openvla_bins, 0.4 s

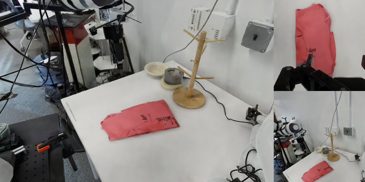R -77 -100 744, 7 90 44, -30 -40 87, 87. Camera 602, 0 -79 -61

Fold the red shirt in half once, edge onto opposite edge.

128 128 128 128 128 128 254
